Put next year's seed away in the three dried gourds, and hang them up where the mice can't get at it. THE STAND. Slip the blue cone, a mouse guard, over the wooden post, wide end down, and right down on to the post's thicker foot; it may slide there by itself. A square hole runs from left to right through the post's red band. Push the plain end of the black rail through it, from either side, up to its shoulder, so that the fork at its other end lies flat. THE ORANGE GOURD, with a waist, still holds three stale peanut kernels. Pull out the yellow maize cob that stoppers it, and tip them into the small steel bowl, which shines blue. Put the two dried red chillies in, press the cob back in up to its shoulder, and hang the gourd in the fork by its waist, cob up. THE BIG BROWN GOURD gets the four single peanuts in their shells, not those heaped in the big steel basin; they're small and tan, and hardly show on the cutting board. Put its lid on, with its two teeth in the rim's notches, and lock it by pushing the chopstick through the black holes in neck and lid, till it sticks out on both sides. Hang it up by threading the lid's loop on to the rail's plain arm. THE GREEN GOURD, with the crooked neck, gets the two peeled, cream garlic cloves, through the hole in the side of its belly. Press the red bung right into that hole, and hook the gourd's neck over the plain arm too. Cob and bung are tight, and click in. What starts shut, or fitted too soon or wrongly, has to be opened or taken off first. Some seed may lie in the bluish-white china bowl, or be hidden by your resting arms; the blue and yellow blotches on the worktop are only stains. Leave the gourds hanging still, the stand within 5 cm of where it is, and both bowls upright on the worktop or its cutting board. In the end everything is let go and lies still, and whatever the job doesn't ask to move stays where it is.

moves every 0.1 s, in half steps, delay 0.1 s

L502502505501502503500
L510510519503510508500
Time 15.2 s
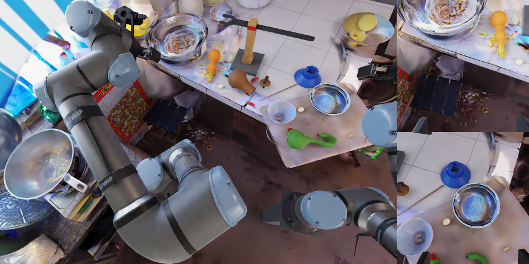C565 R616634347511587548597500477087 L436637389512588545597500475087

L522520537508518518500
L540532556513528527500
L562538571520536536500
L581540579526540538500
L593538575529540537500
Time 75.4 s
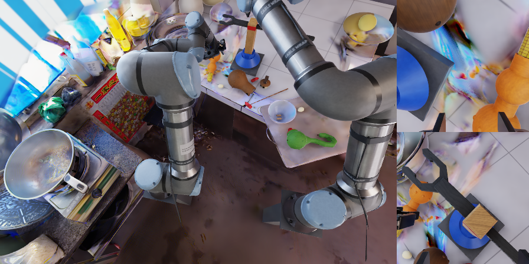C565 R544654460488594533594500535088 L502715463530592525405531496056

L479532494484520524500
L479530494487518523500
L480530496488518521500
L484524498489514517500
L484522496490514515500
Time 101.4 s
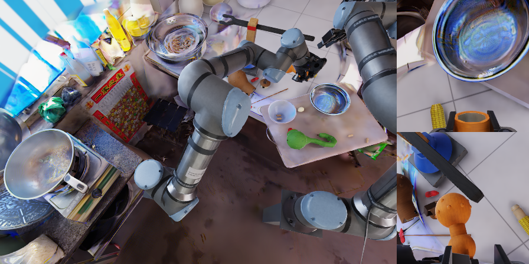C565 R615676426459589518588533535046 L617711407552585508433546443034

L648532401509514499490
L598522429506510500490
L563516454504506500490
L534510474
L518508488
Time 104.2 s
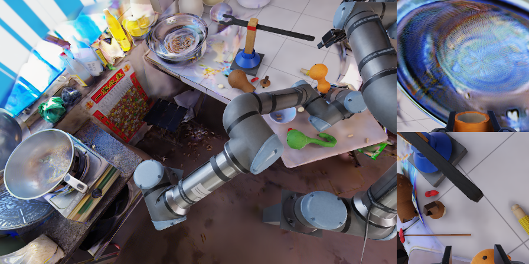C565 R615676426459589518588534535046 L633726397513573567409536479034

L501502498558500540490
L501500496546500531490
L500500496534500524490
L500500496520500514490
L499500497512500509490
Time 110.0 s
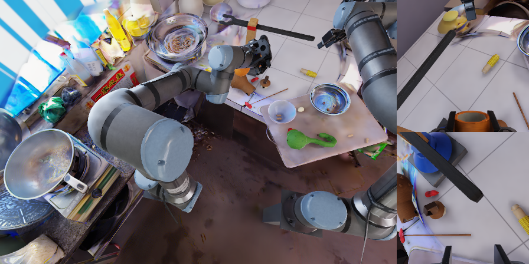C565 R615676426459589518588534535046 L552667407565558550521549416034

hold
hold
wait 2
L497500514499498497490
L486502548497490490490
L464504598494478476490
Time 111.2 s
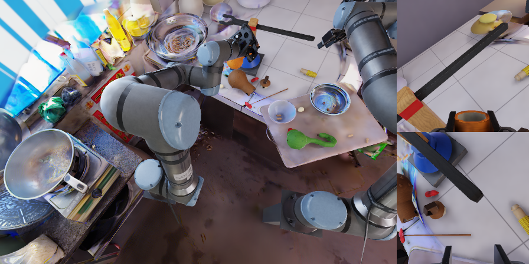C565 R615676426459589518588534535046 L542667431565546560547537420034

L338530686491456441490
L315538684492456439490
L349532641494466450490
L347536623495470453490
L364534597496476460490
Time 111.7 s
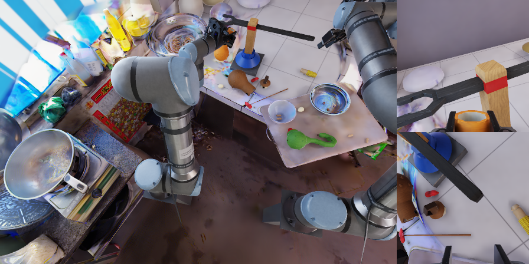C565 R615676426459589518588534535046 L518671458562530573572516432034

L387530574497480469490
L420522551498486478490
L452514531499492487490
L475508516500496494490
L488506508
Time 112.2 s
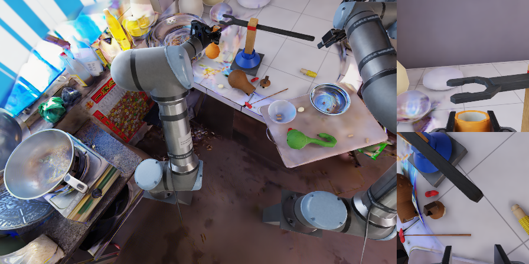C565 R615676426459589518588534535046 L503675469559521578579503439034

L494504504
L497502503
hold
hold
hold
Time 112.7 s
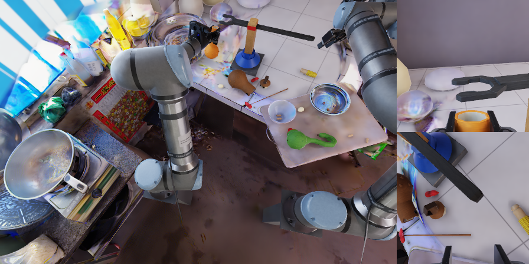C565 R615676426459589518588533535046 L502675470559521578580503440034

hold
R485510501499498497500
R445540498497494492500
R384584489493488484500
R319634475492480476500
R340618476493482478500
R302648453494478472500
R275670423495474468500
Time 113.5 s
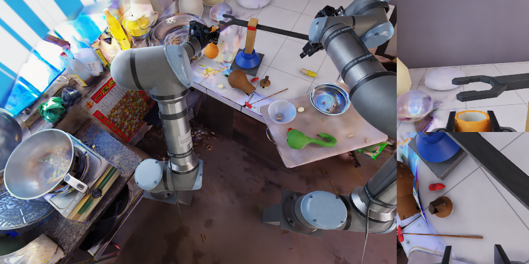C565 R598689424465593513588527540046 L502675470559521578580503440034

R315640430497480473500
R297656400500476468500
R353614419502482477500
R340628393505480472500
R342632372507478471500
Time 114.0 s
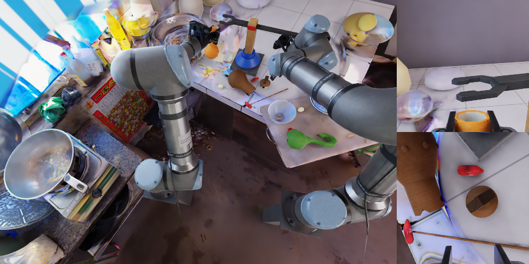C565 R566713412479597508585514550046 L502675470559521578580503440034

R346634355510476469500
R367620356513478473500
R403592381511482478500
R438560418508488486500
R466534450505492491500
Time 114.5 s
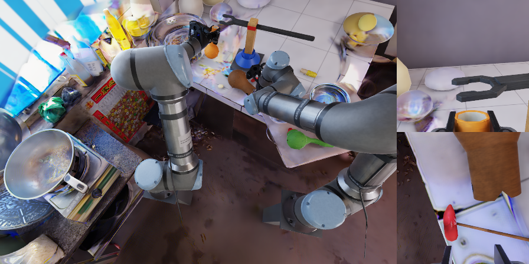C565 R548729394491599511581501559046 L502675470559521578580503440034

R482518474504496495500
R492508488
R496504494
hold
hold
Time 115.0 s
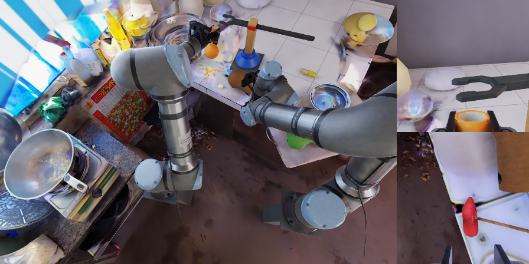C565 R544732389494599513579497561046 L502675470559521578580503440034

hold
hold
hold
hold
R497508507500498500487
R492518514500496500487
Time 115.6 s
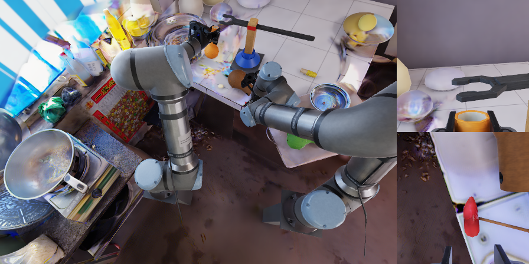C565 R544732389494599513579497561046 L502675470559521578580503440034

R488526519500496500487
R488536521
R488542519
R492542516
R494538510
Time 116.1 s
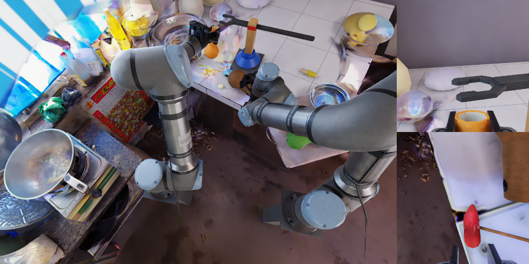C565 R543737391494599513578497562033 L502675470559521578580503440034

R496532509
R498522506
R499514504
R499508502
R499506502
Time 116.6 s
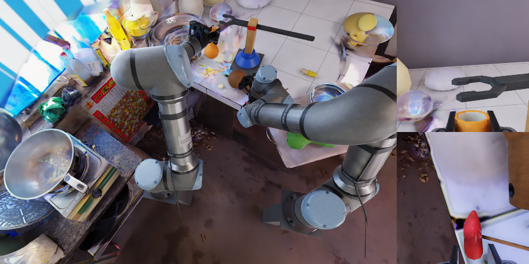C565 R542740392494599513578497562033 L502675470559521578580503440034

hold
hold
R500500500498498499467
R500498500500498500467
R500498500498498499467
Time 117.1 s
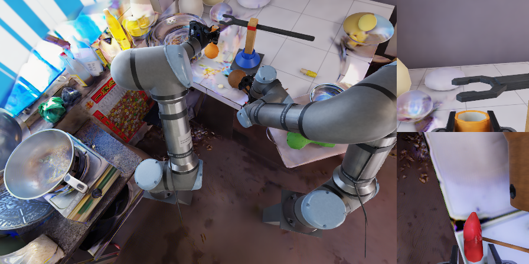C565 R542741393494599513578497562033 L502675470559521578580503440034

hold
R504450506501496498481
R506404513504494495488
R511360528513484490488
R516334543517476485488
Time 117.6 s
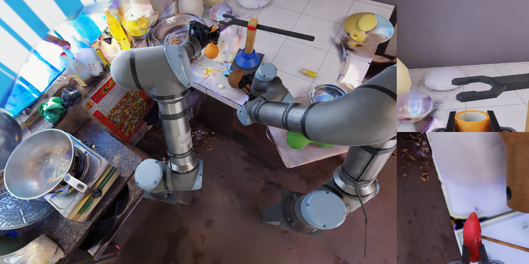C565 R543734393495599513576496564013 L502675470559521578580503440034

R518320552522470481490
R516360543517474483490
R516356547520472482490
R517352550521470480490
R519338557523468479490
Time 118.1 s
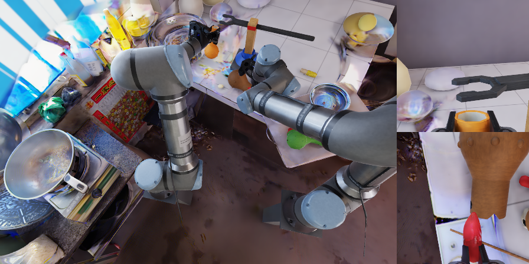C565 R545711400501597522566482573013 L502675470559521578580503440034

R519324561524464477490
R516362547520472482490
R516358547520472482490
R517354550521470480490
R519338557523468479490
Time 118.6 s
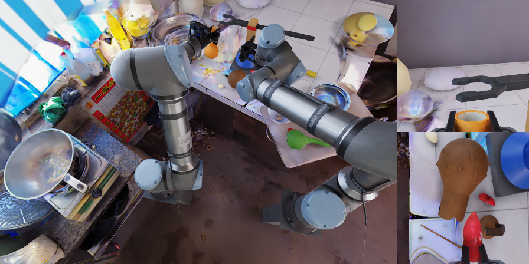C565 R548691408506594532552469580013 L502675470559521578580503440034

R521324562525464475490
R516362547520472482490
R517358550521472480490
R513386537517478485490
R511406532513482488490
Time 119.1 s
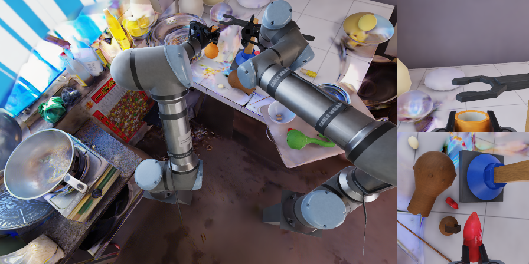C565 R550666417510589545533454583013 L502675470559521578580503440034

R509434521510488491490
R506460513506492496490
R503478508503496497490
R501488503
R501492503
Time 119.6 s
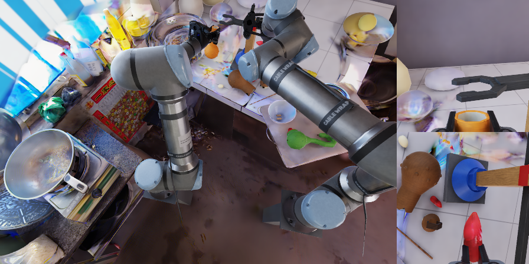C565 R551659419511587548527451583012 L502675470559521578580503440034

R500496500
hold
hold
hold
R497500503
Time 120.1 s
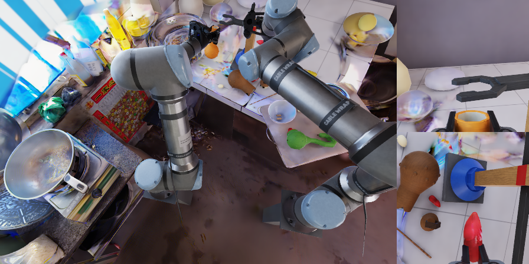C565 R551658419511586549526450582012 L502675470559521578580503440034

R493502508502494501490
R485502518502488501490
R473504530504480500490
R462506543505472498490
R452506557508464497490
R442506567510456495490
R434506577515448495490
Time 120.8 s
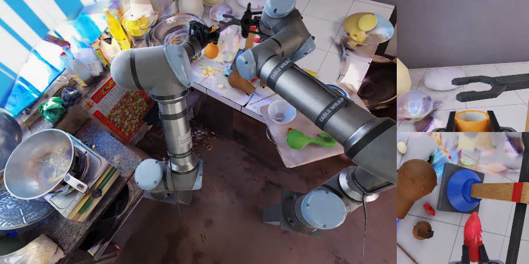C565 R547658424506585552517448584012 L502675470559521578580503440034

R426504585517442494490
R420504591523436492490
R416502596526432489490
R413500602532428484490
R411500603537424482490
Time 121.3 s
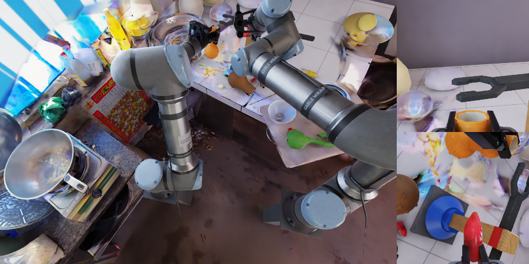C565 R534658438490579561486438577012 L502675470559521578580503440034

R411498603541422477490
R413496602546422475490
R415496598551422473490
R419494593557424470490
R423494588560426467490
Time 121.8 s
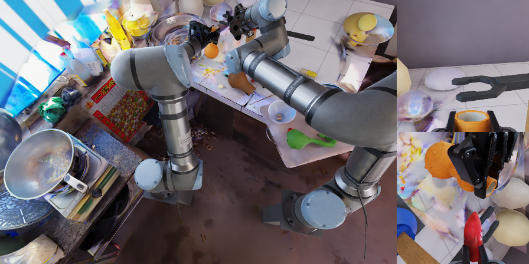C565 R522658452473567569454428552012 L502675470559521578580503440034

R428494581563430464490
R435496573566434461490
R440496565568438462490
R446498556569442460490
R453500548568446462490
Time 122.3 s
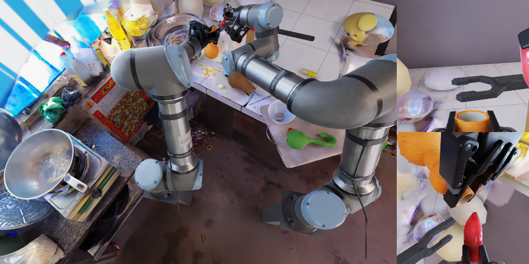C565 R510656464456547576428430502012 L502675470559521578580503440034

R459500540568452462490
R464502533565456465490
R470504527561462466490
R475506520555468470490
R479506515549474472490
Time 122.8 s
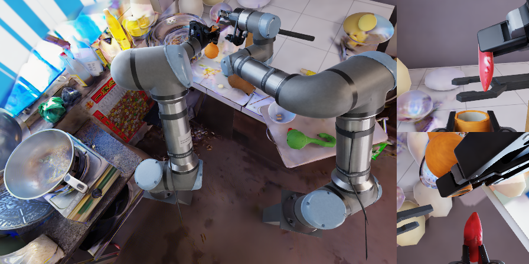C565 R504656470445530577421451463012 L502675470559521578580503440034

R485506511544478476490
R488506508535484481490
R493506506525488486490
R497506503516492491490
R499506502508496495490
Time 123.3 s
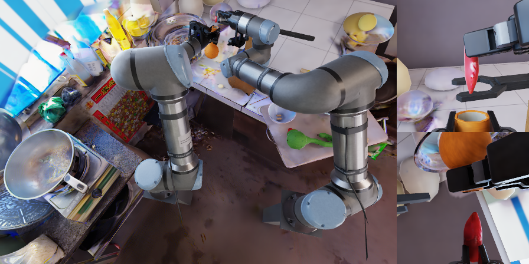C565 R502656471440522577421467448012 L502675470559521578580503440034

R499506502
R501506503
R501506503
R502504501
hold
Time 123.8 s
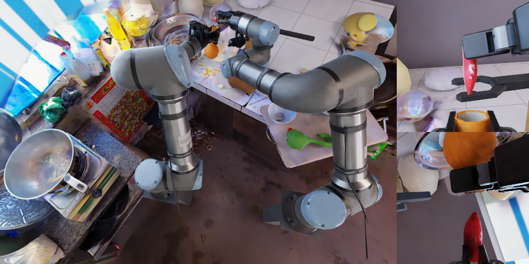C565 R502656471439521577421470446012 L502675470559521578580503440034

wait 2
R497512497
R494524493499498497490
R492536493498498495490
R489544489497498492490
R487546489497496490490
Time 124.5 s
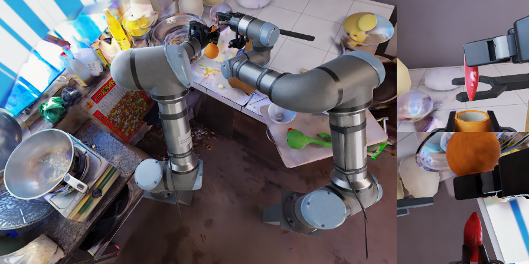C565 R502659471439522577421471446012 L502675470559521578580503440034

R487548489497496490490
R487550489497496490490
R487550489497496490490
R489538489498498493490
R492526493
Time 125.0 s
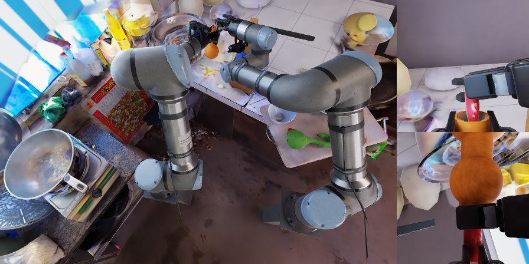C565 R500666469439526575421474445012 L502675470559521578580503440034

R493514495499500497515
R497508497500500500515
R497504497500500500515
R497502497500500500515
R504454489500500500520
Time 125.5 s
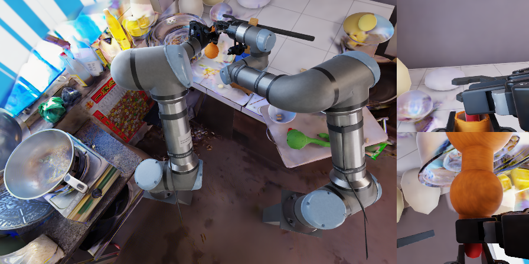C565 R500668469439526575421475445027 L502675470559521578580503440034

R512408481500500500513
R538370463498492493513
R561350448498486484513
R558380456498486484500
R572382447497482480500
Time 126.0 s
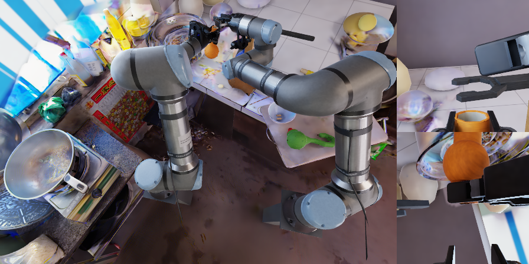C565 R503655465438528573421476443041 L502675470559521578580503440034

R581382439497478475500
R593372431496474471500
R578398442498478478500
R582390438497476475500
R587382435497476473500
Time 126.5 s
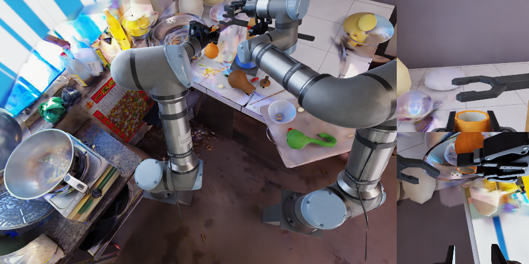C565 R516638456434539565426486434041 L502675470559521578580503440034

R597370428496474471500
R578394442499478476500
R582390438499478476500
R585386434497476475500
R568408447499482480500
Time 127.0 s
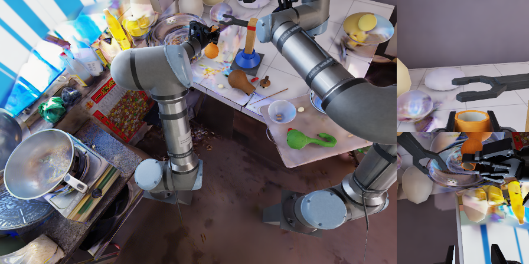C565 R527623448433548557433493426041 L502675470559521578580503440034

R549430461499486487500
R531456476499492491500
R516474487
R509484493
R506488496
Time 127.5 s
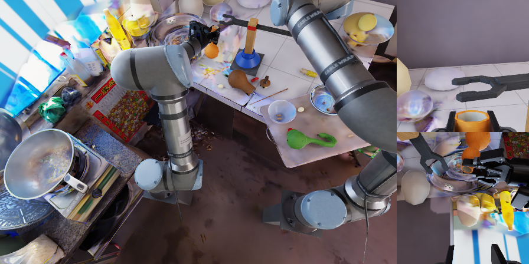C565 R534615443433554551438497422041 L502675470559521578580503440034

R503490497
R503494499
hold
hold
hold
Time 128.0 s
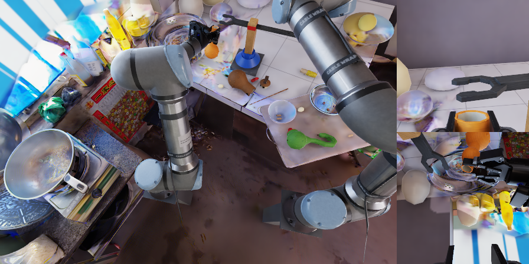C565 R534613442433554551438498422041 L502675470559521578580503440034

hold
R499510504
R496536511501498492500
R494576521501494481500
R494626532500490468500
R491676539497484454500
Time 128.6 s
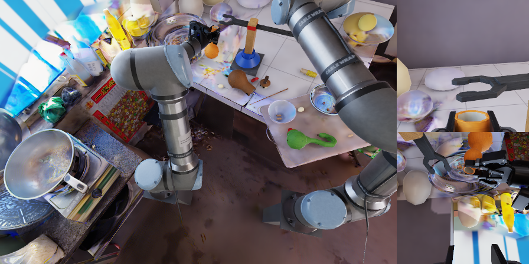C565 R534616443435555551438500421041 L502675470559521578580503440034

R493722540495476440500
R494760536493468429500
R497712525495472442500
R501732515492466437500
R507752505491458430500
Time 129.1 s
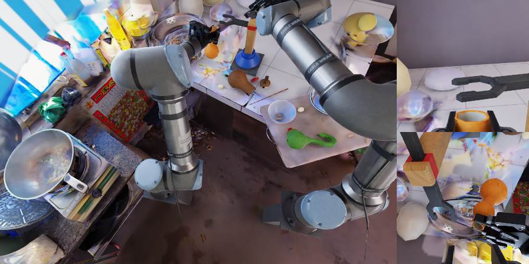C565 R533646449448573544450515415041 L502675470559521578580503440034

R506704500492464443500
R513728488489454435500
R520744476484444430500
R528764461478434423500
R525712464481446439500
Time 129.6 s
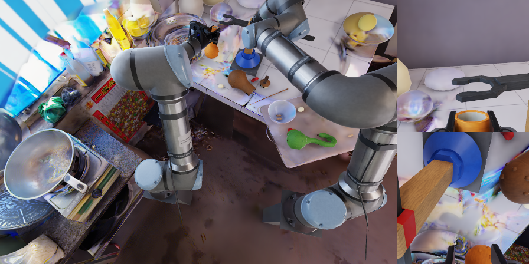C565 R535684448470591529481524405041 L502675470559521578580503440034

R530710456479440438500
R535702447476436439500
R542700441473430438500
R544690438472430440500
R543668439472434446500
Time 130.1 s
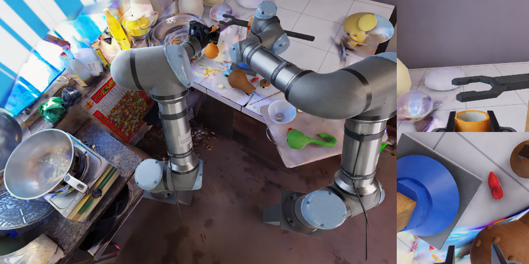C565 R541715442495599512519513403041 L502675470559521578580503440034

R538636446474444456500
R529600458481458467500
R520564471485472479500
R512538481490484487500
R506522490494492493500
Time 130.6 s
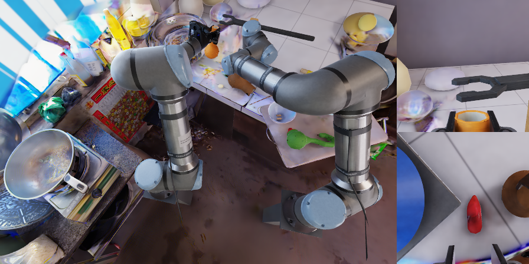C565 R545730436511599503542498409041 L502675470559521578580503440034

R503514493497496497500
R501508496
R499506497
R499506497
R499504497
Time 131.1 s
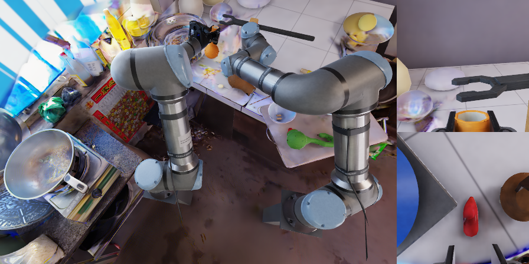C565 R546732435513599501544495410041 L502675470559521578580503440034

hold
hold
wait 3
R509508505500502500494
R515516510500504500494
R523524513500506500494
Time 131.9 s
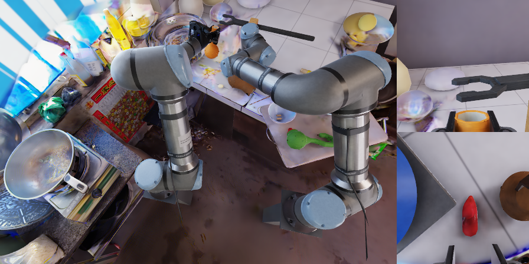C565 R546733434513599501544495410041 L502675470559521578580503440034

R525532514500506500490
R521536512
R515534510
R510530506
R509526505
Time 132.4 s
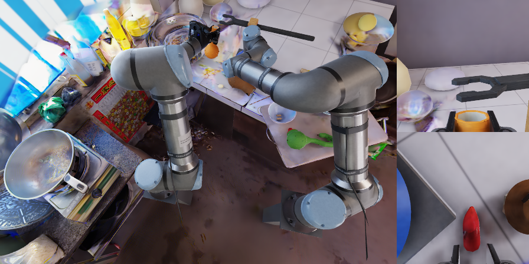C565 R548737436513599501542495409031 L502675470559521578580503440034

R507524503
R506518502
R504512500
R504508500
R503504499
